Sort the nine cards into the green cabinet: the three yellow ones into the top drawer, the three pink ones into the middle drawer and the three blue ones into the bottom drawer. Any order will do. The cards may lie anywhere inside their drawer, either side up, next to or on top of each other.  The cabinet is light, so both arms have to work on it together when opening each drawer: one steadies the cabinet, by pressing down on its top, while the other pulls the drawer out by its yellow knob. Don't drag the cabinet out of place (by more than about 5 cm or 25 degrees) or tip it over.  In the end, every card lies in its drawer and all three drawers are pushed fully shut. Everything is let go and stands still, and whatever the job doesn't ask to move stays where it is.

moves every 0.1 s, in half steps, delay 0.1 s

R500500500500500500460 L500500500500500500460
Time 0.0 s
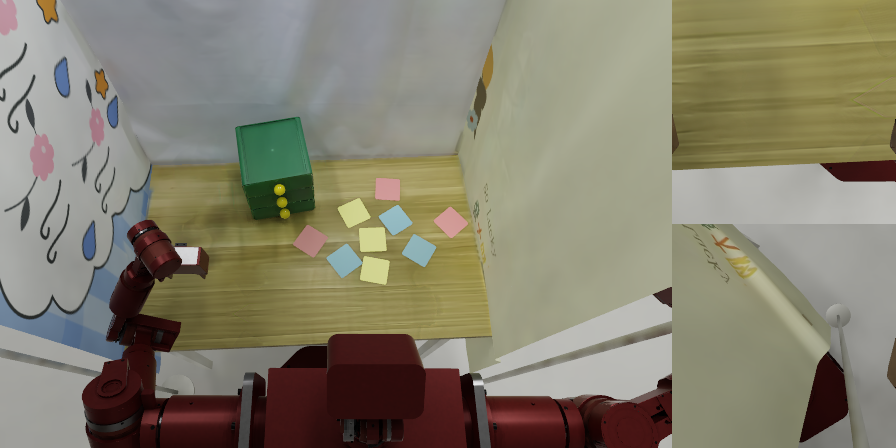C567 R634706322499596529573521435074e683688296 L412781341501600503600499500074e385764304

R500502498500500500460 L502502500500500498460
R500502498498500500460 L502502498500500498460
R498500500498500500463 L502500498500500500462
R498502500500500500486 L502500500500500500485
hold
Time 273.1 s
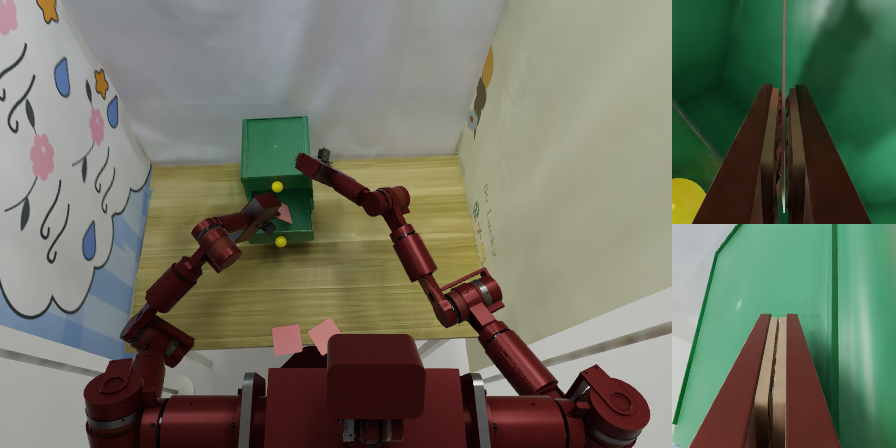C567 R479768420437542566563577511000e566749313 L465791389541578547434562456001e393767304

R500504498
R500504498
R500504498
R500504498
R500504498
R500504498
R500504500
R500504500
R500504498
R500504498
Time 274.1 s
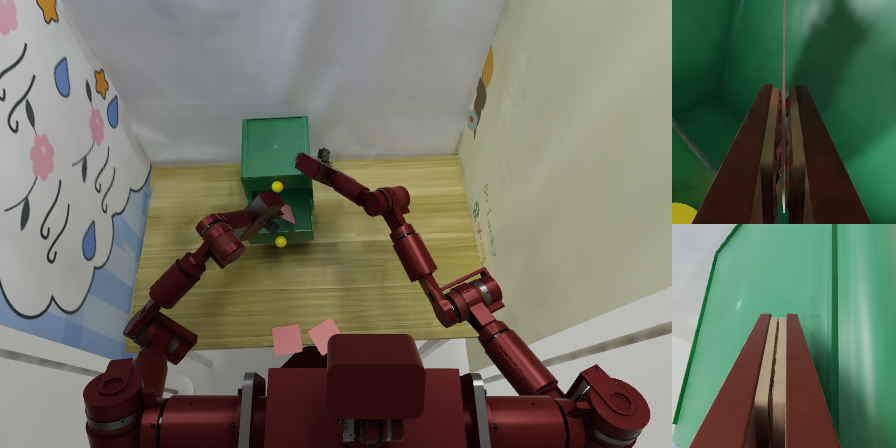C567 R479769420437542566563577511000e566749313 L465791389542578547434562457001e395767305

R502504498 L500500500500500500529
R502504498 L500500500500500500529
R500506498 L500500500500500500509
R500504500
hold
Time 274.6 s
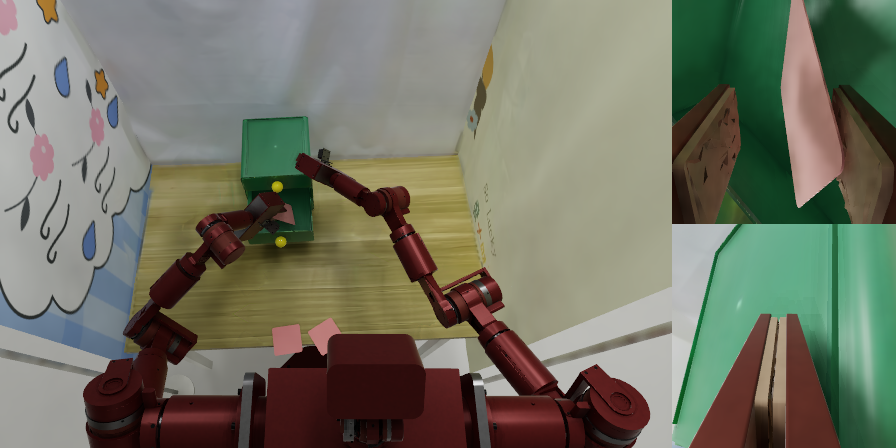C567 R479769420437542566563577511000e566749313 L465791389542578547434562457029e394766305

R500504498
R500504498 L482460478
R500504498 L461420459
R500504498 L476424452505504490520
R502504500 L500438446508508479520
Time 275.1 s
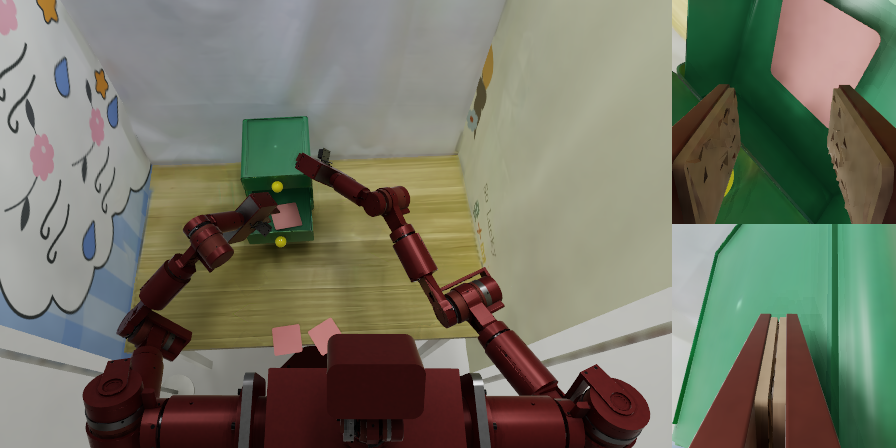C567 R479768420437542566563577511000e566749313 L461777382545575548436565459045e390766304

R500504498 L505444442508510473500
R500504498 L505444442508510473500
R500504500 L503470468503506486500
R500504498 L499496492
R500504498
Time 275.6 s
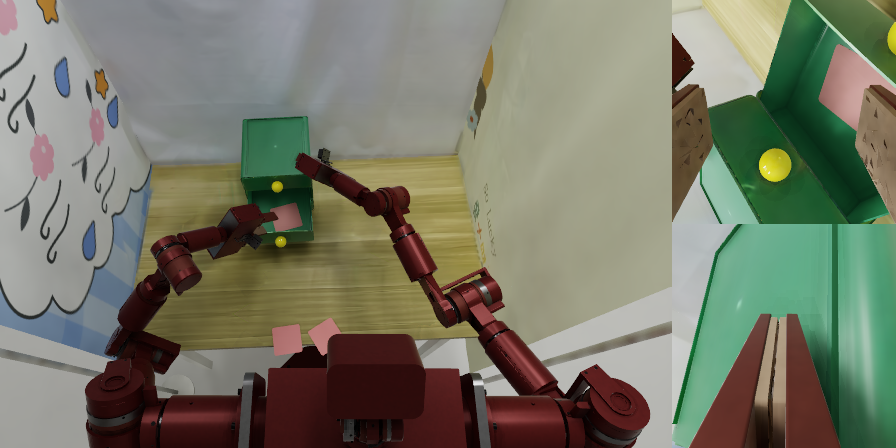C567 R479768420437542566563577511000e566749313 L462768371560564547445576466049e384769296

R500504498
R500504498
R500504498
R500504500
R500504500
R500504498
R500504498
R500504498 L500504502500498498500e500504494
R502504498 L496514502500494498500e497510482
R500504498 L490530501500492496500e493516465
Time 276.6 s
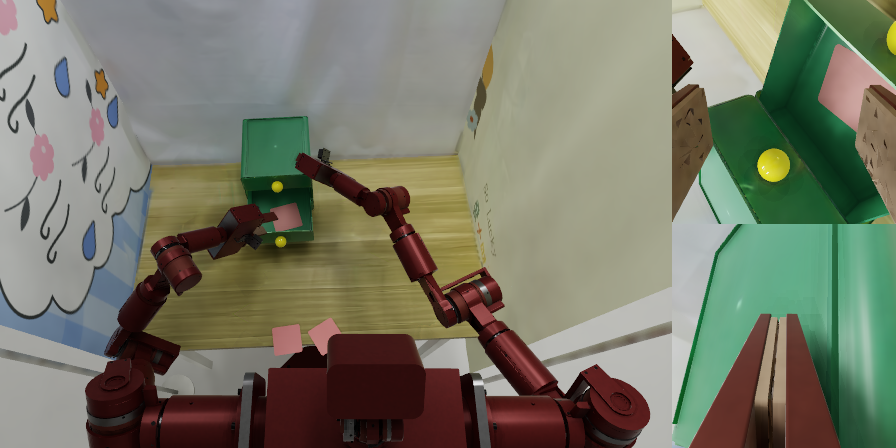C567 R479768419437542566563577511000e566749313 L462769371560564549446577465049e384770293

R500504500 L484546501500488494500e490524447
R500504500 L478560496498484494500e487526433
R500504498 L475572490499484492500e485526418
R500504498 L469580481501482492500e482524402
R500504498 L462586469502482496500e481520392
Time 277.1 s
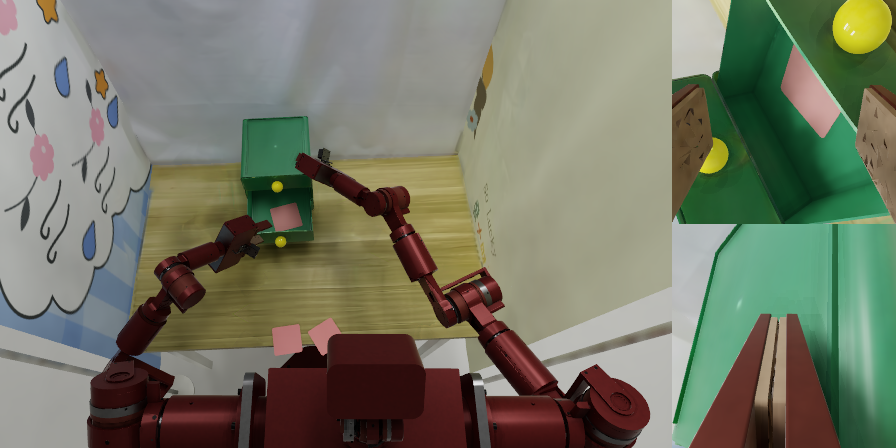C567 R479768420437542566563577511000e566749313 L456785370556559558457581459049e380775275

R500504498 L462588455502484498500e479510384
R500504500 L463588441502486498500e478500378
R500504500 L466584427504490498500e478488372
R500504498 L471576411506494500500e478476372
R500504498 L478566398506498500500e478464376
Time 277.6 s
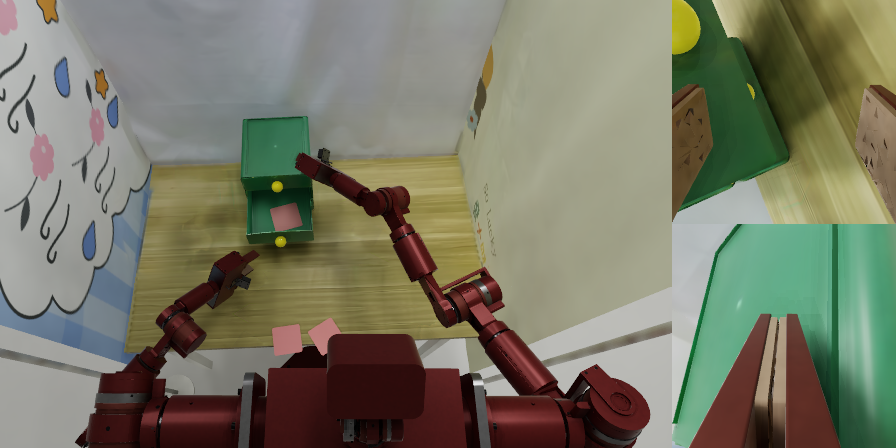C567 R479768420437542566563577511000e566749313 L446806354550555567463583459049e375774243

R500504498 L489556385504502500500e478452382
R500504498 L500542376504506500500e479442392
R502504498 L509530370504512498500e480436402
R500504498 L515518369502516496500e481432412
R500506500 L523506369500516494500e482430424
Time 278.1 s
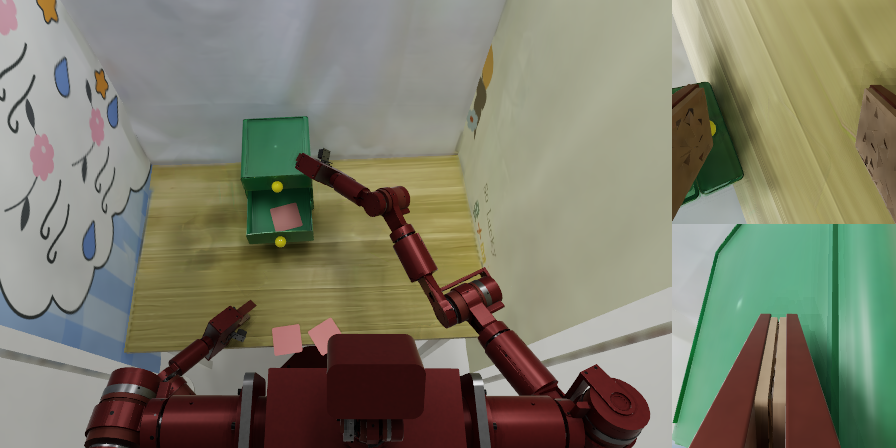C567 R479768419437542566563577511000e566749313 L447816321556551565461586466049e369760216

L526498376500516494500e483430438
R500504498 L527490386498516494500e484436451
R500504498 L526486400499514492500e487442461
R500504498 L521484417499512492500e490452471
R500504498 L515488439497508494500e494466479
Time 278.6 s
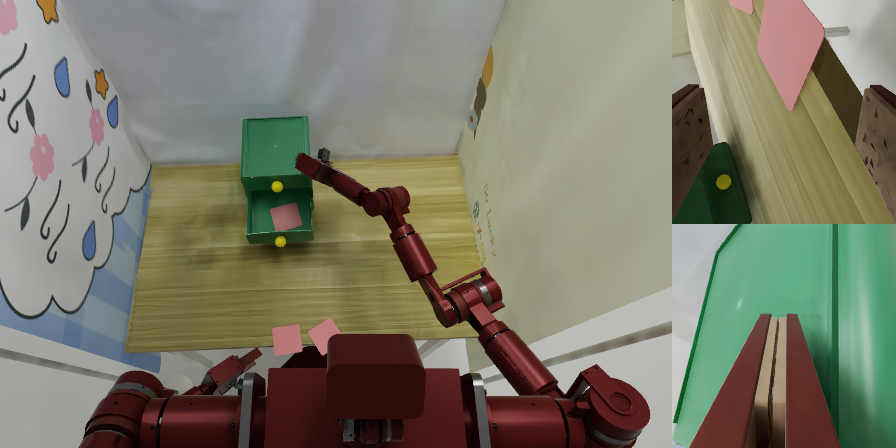C567 R479768420437541566563577511000e566749313 L454813293568546557463589472049e366745203

R500504498 L509494465498506498500e499482488
R500504498 L503498486e500494496
R500504498
R500504498
R500504500
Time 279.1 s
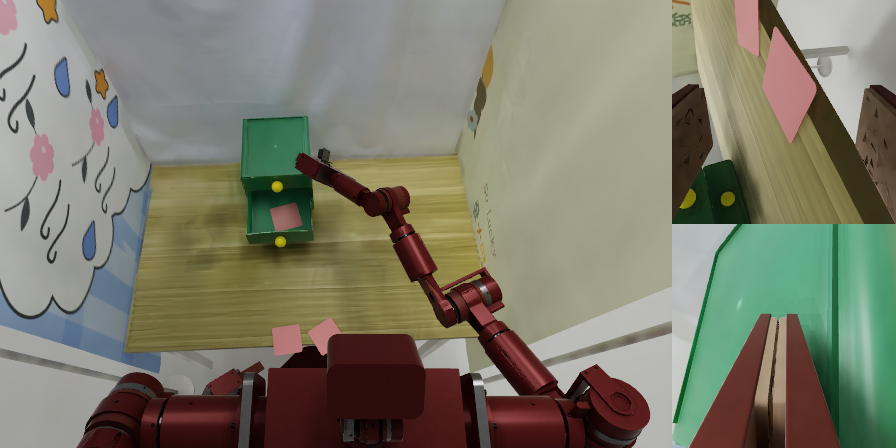C567 R479768420438542566563577511000e566749313 L455812288570546554463589472049e365741200

R500504500
R500504498
R500504498
R500504498
R502504498
R500504498 L504504502502500498500e506506498
R500504498 L514514505505500492500e514522501
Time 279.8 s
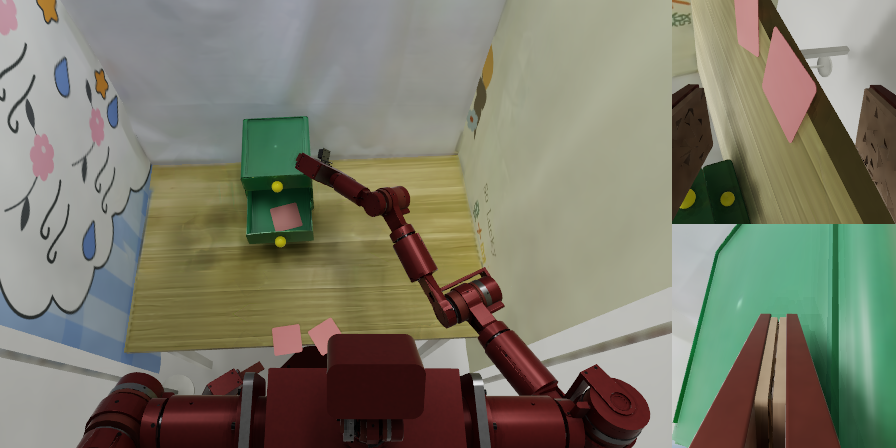C567 R479768419437542566563577511000e566749313 L455813287571546554463589472049e366744201

R500504500 L523526508507500487500e523540508
R500504500 L533534515511502483500e533556515
R500504498 L540538523516502479500e542568522
R500504498 L542534529518500477500e548572530
R500504498 L541528535518498475500e549572538
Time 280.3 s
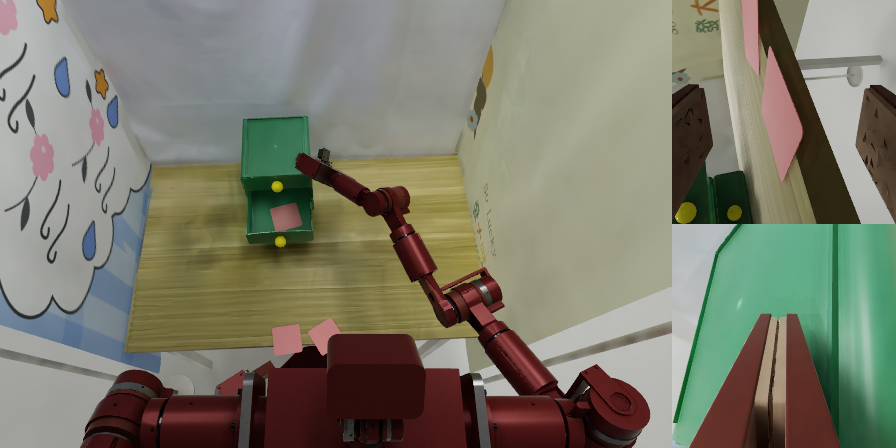C567 R479768420437541566563577511000e566749313 L464822291577527557479596483049e375756205

R500504498 L537522539518498475500e551570544
R500504498 L531516539518498477500e549562544
R500504498 L525508534518498481500e541550541
R502504500 L520502528515498487500e531536535
R500504500 L510500519509500493500e518520522
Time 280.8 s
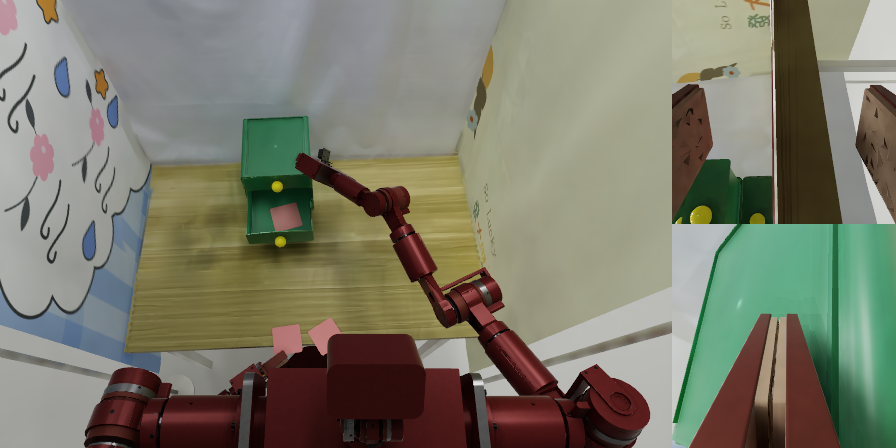C567 R479768420437542566563577511000e566749313 L472826300579503561498600499049e385770214

R500504498 L503500508e507508509
R500504498
R500504498
R500504498
R500504500
R500504500
R500504498
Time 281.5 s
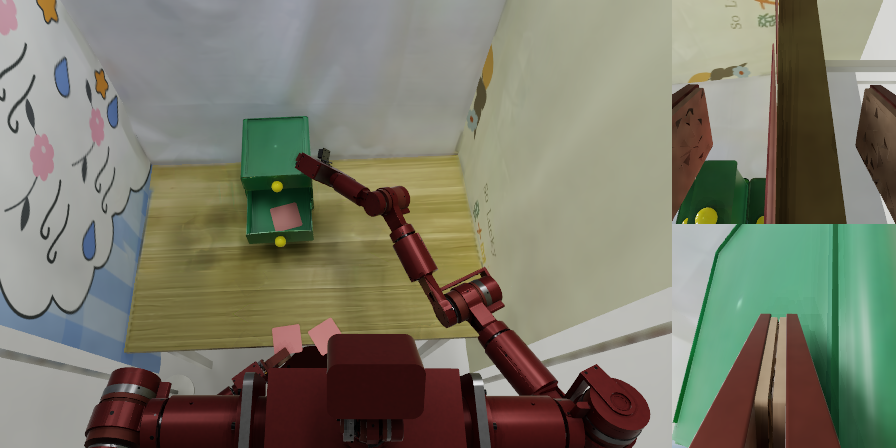C567 R479768420437542566563577511000e566749313 L472826301579501561499600500049e387772216

R500504498
R500504498
R502504498 L500500500500500500460
R500504498 L500500500500500500460
R500504500 L500500500500498500477
R500504500 L500500500500498500487
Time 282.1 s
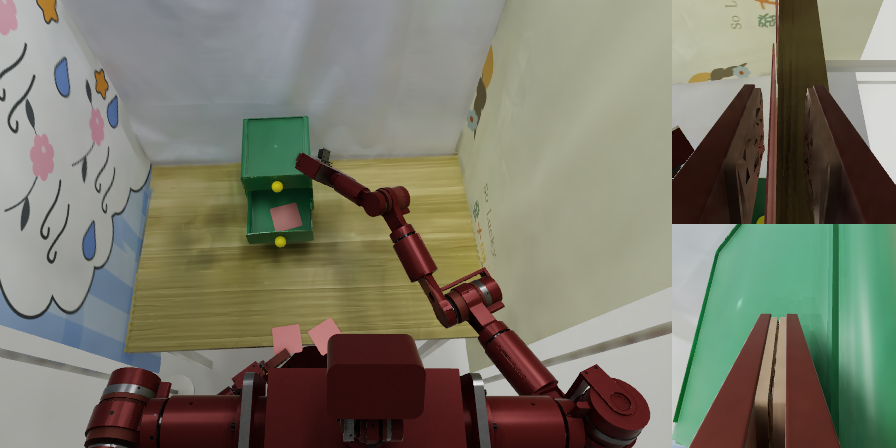C567 R479768420437542566563577511000e566749313 L473825301579500561500600501001e387772216

R500504498
R502504498
R500504498
R500504498 L500466496494498502500
R500504500 L500432494490496503500
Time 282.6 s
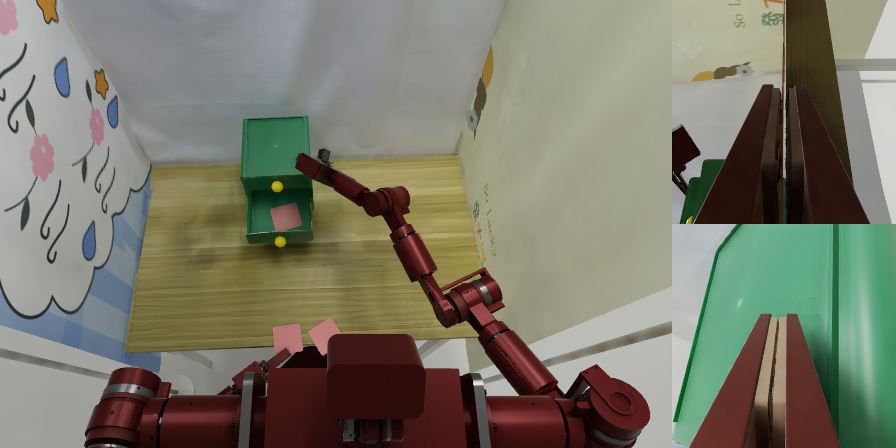C567 R479768419437542566563577511000e566749313 L473823302579502562499600498001e387772215

R500504500 L506426531488492505500
R500504498 L514430569485490507500
R500504498 L518430580485490507500
R500504498 L517430582486490505500
R500504498 L517430584486490505500
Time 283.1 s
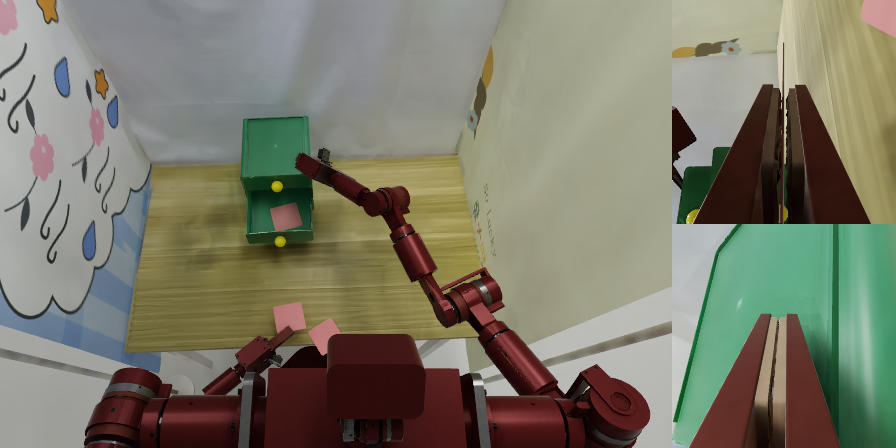C567 R479768420437541566563577511000e566749313 L476804317573515567494598484001e385769214

R502504498 L517430584487490507500
R500504498 L517428584487490507500
R500504500 L517426584488492505500
R500504500 L517428584488492505500
R500504498 L519426584487490507500
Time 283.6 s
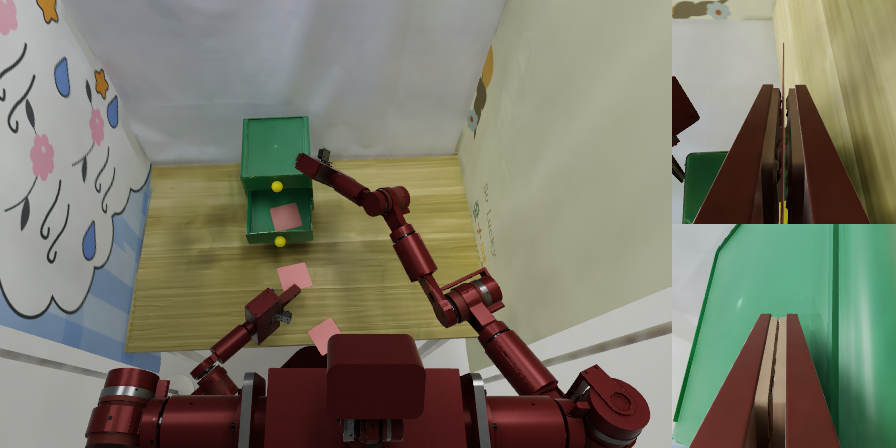C567 R479768420437542566563577511000e566749313 L481785340565529570490595470001e391779236

R500504498 L519426584487490507500
R500504498 L519424586488490505500
R500504498 L521422586488492505500
R500504500 L521422584488492505500
R500504500 L512452547494494502500
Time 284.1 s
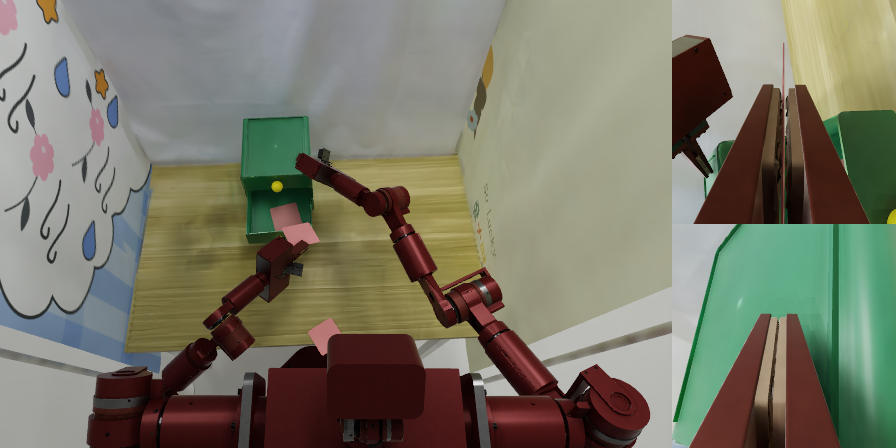C567 R479768420437542566563577511000e566749313 L486766363556543571488589455001e404785269

R500504498 L505484510
R502504498
R500504498
R500504498
R500504498
